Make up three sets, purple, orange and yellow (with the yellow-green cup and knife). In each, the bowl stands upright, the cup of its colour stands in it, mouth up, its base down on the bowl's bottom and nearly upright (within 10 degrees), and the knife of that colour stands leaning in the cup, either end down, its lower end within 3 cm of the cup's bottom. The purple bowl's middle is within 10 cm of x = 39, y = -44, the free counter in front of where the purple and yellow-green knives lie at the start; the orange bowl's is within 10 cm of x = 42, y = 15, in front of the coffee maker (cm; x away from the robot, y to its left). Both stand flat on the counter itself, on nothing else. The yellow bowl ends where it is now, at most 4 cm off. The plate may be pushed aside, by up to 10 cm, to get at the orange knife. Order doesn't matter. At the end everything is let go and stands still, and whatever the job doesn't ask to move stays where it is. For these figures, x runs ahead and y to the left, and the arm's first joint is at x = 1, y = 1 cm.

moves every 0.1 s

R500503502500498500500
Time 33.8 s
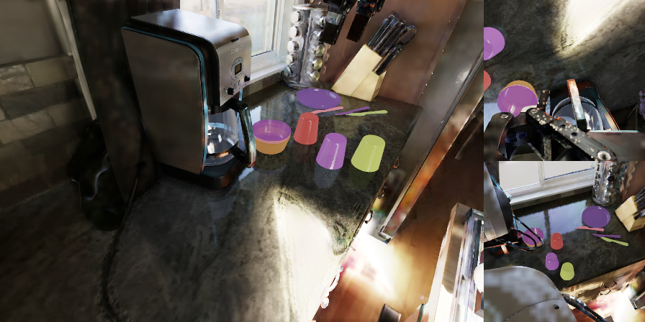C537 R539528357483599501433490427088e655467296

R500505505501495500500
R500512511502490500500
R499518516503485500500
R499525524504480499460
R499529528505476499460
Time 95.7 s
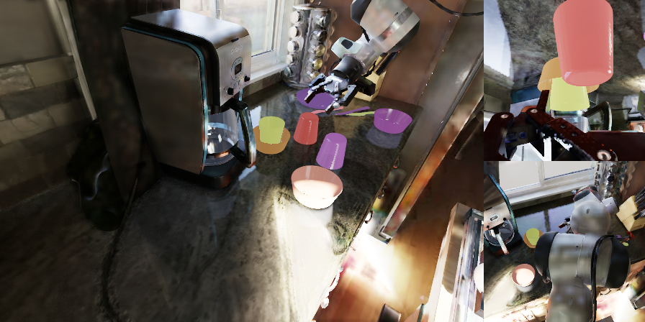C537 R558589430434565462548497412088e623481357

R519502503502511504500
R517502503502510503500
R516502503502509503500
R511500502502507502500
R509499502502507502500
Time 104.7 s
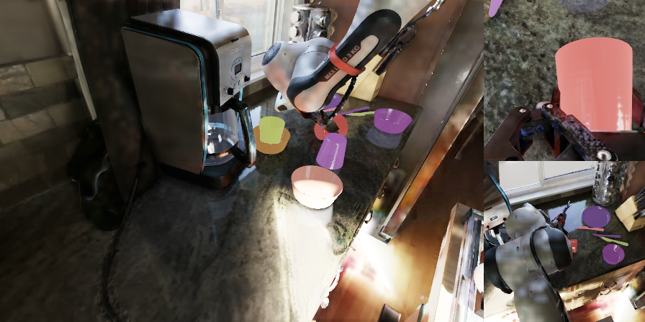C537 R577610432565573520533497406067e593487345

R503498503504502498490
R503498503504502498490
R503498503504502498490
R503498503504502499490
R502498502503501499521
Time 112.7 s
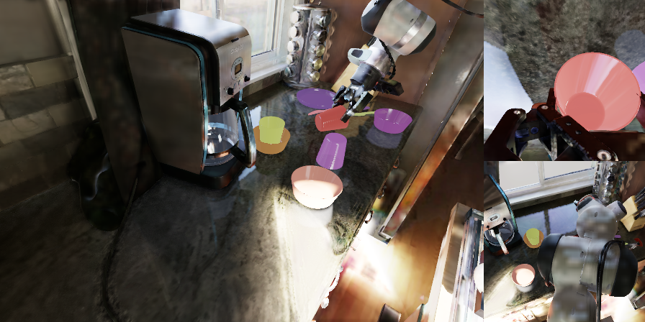C537 R579600434450582472517478404074e627478354

R504491497499501497490
R502492498
R501495498
R501499498
R501502498
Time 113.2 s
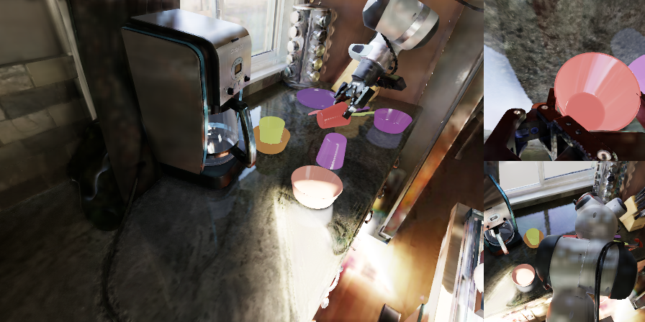C537 R579597434452583472515477404074e627477352

R501503498
R501503498
R501503499
R500502500
hold
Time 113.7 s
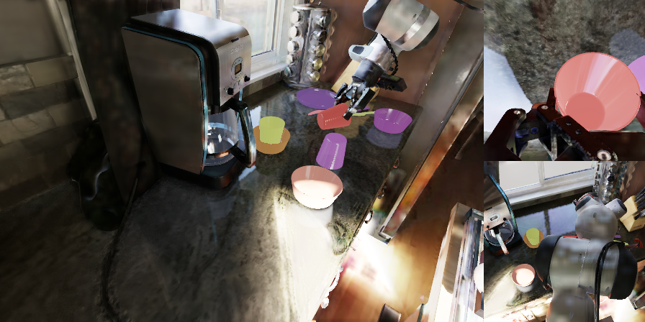C537 R580597433452583472515476404074e627477352

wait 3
R499498500500500499490
R498495498498501498490
R495487493495504495490
R493478488493507493490
R489468481490509490490
R488461476488511488490
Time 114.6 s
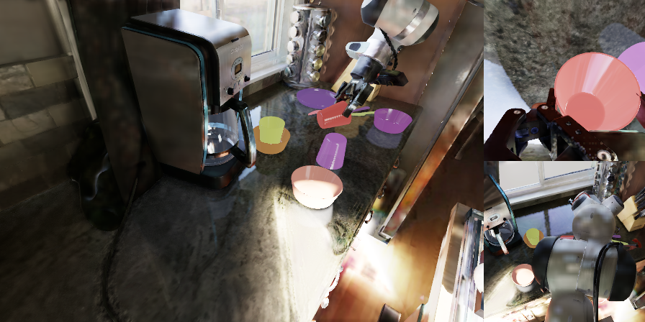C537 R578593429456584468507468405074e626475349

R487460471487512486490
R486462469487513486490
R486467466487514485490
R486472464487515484490
R485477461487515484490
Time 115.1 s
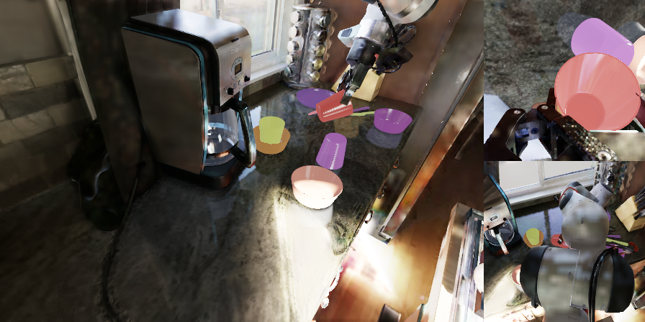C537 R572581418466585461485454413074e627471341

R484480458488515484490
R483483456488514483490
R483485455489514482490
R483486455489514482490
R483487455489515482490
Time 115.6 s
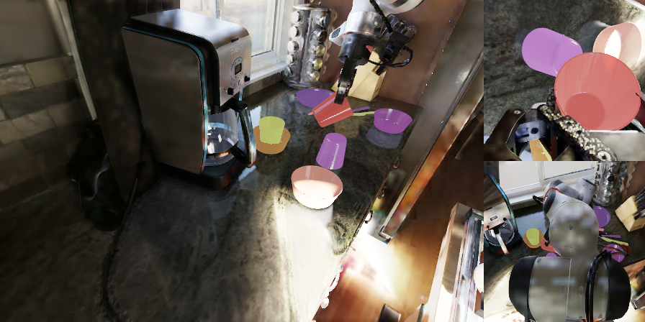C537 R565576402477585453460447425074e626469335

R484488456490515481490
R484489456490515481490
R484490456491514480490
R483492456491514480490
R483495456491514479490
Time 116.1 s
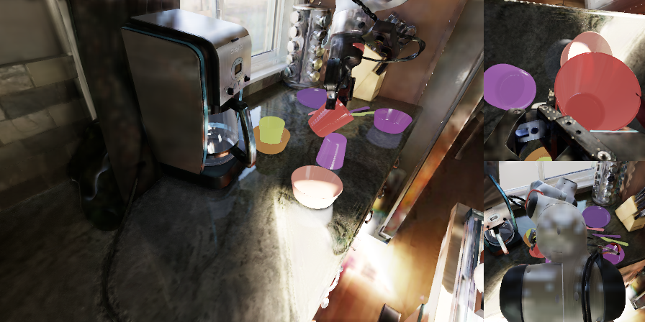C537 R557573386487582445436451441074e625468331

R483497457492515479490
R484502458492514479490
R484506459493514478490
R485513461493514478490
R485519464493514477490
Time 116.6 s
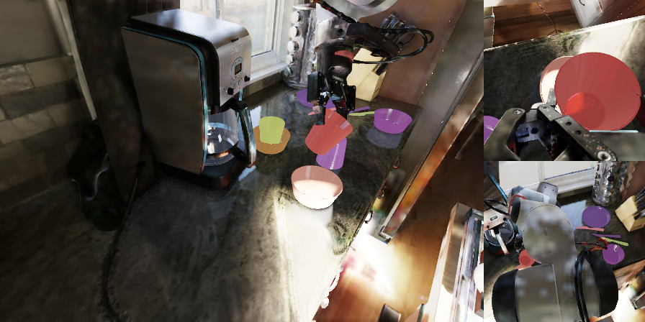C537 R551574370498579439416465458074e622468330

R487528470493513477490
R488533475492513478490
R490539482493512479490
R492540489494511481490
R492532496496508486490
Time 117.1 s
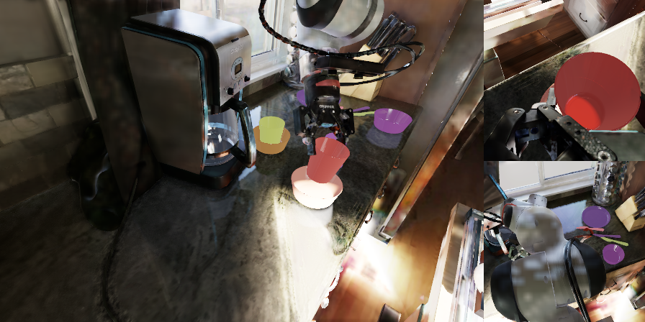C537 R549586360508573432405486473074e616471335

R491528502498506489490
R490523506499505491490
R490521507500504492490
R490518507500503494490
R491516506500503495490
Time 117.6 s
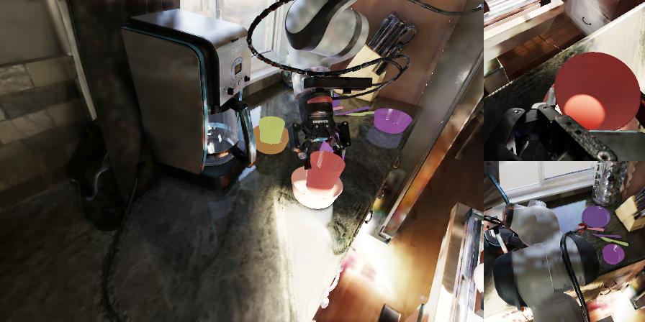C537 R549594360512570429403494478074e611475340

R491514506501502496490
R492514506501502496490
R492513505501502497490
R492513505501501497490
R492512505
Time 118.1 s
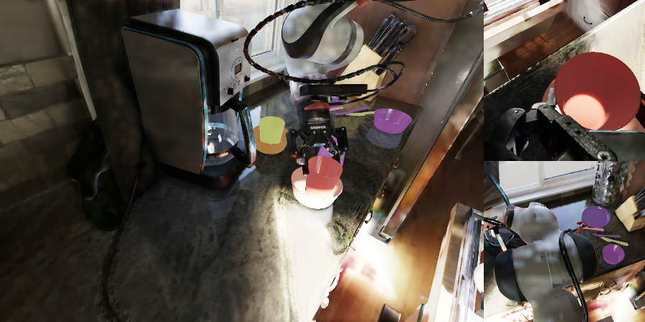C537 R549597360513569429402497479074e609477342

R492510505
R492507505
R492505505
R492504506
R493504506
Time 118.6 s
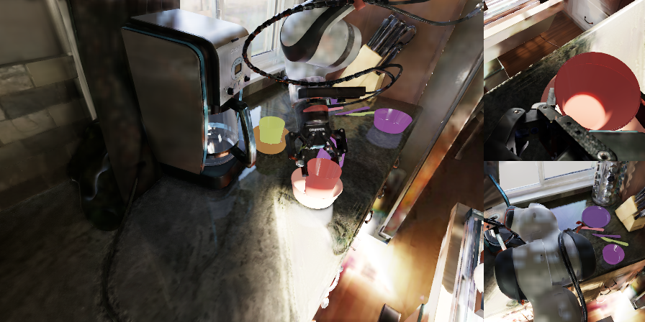C537 R549598360513569429402497479074e608477343

R493504505
R494504504501501499514
R495503502500501500514
R497502501500500500514
R499501500500500500508
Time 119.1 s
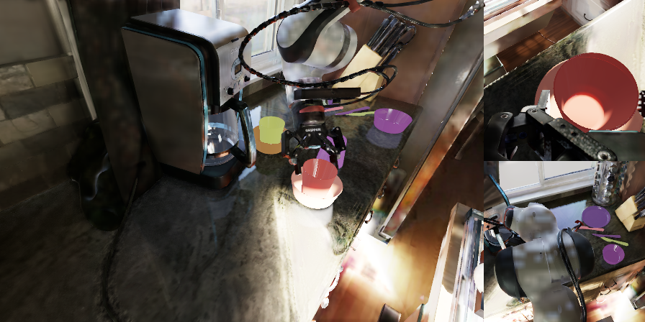C537 R547599361513570429402498480088e607478344

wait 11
R501496502
R500493505
R499485510
R498478515
R498468519
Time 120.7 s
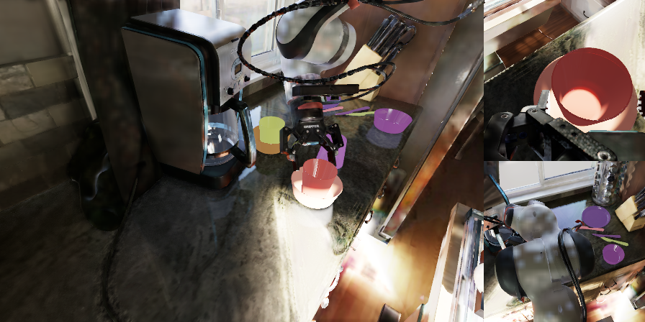C537 R546597364513571430402498480088e607478344

R499460520
R501457520
R503457519498502499500
R508464520499504499500
R513472521499507500500
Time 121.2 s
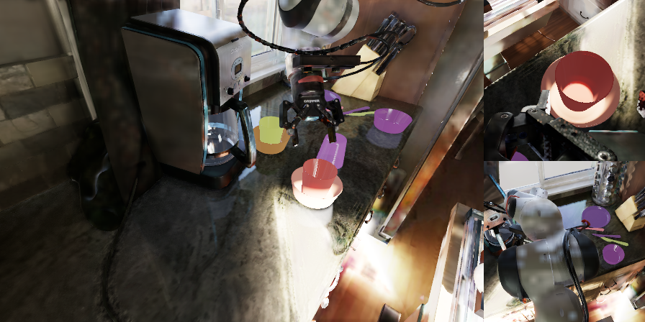C537 R546585372511571431402498483088e610477344

R520484524499511500500
R525492527498514500500
R528499528497517500500
R528503527496519501500
R526506526496520502500
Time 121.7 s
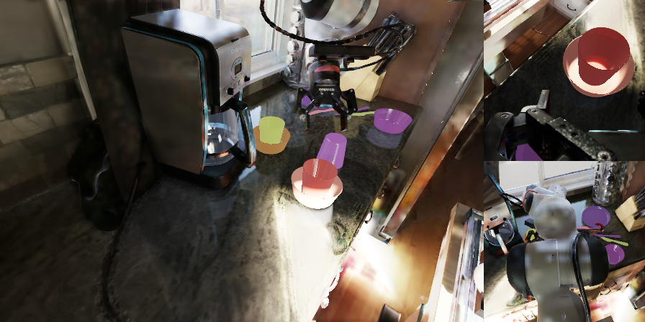C537 R556584385500572430400499500088e614476346

R523508526496521503500
R521510527495522503500
R521511528495522503500
R520512530494523503500
R518512529493522503500
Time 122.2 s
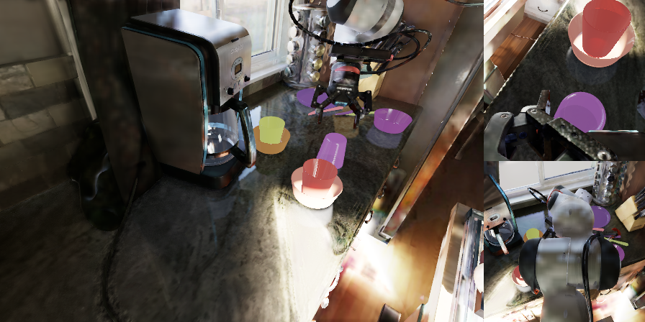C537 R566587396480569430403498525088e619477350

R512510521494517503500
R508509519494514502500
R505508516495512502500
R503506516495511502500
R502505516495510502500
